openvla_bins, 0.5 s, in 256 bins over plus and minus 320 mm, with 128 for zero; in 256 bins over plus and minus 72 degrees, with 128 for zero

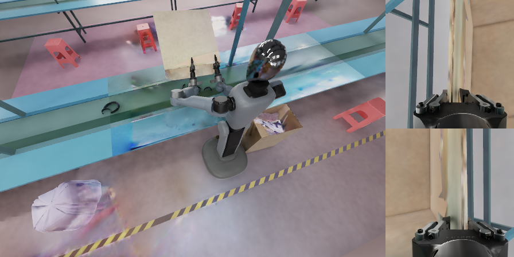R 214 -708 1274, -23 -94 -25, 25 19 -95, 20. L -11 -660 1231, -8 -97 -21, -21 -19 96, 19. Camera 1150, 0 -46 -89

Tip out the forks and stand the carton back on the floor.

128 128 128 128 128 128 0 127 128 128 128 128 128 0
